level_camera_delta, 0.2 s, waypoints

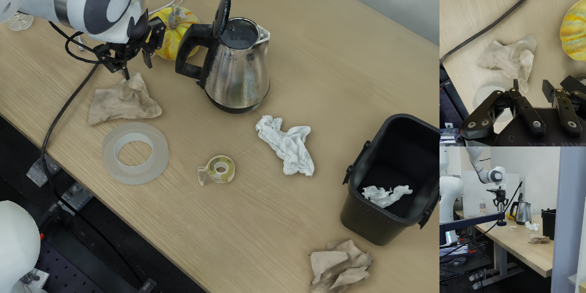R -161 851 642, 0 100 0, 83 0 56, 46. Camera 965, 0 88 48, 100 0 0

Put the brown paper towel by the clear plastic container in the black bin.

R501509501500499500501
